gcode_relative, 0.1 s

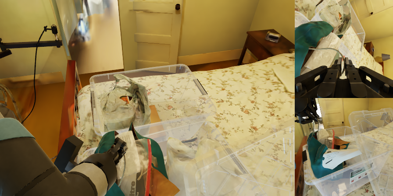R 377 53 456, 38 74 -56, 54 31 78, 7. Camera 392 -265 922, 12 73 -67, 99 -16 0

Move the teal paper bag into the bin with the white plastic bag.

G91 G1 X0.1 Y-0.1 Z-2.6 A0.0 B0.0 C0.0 S0.1
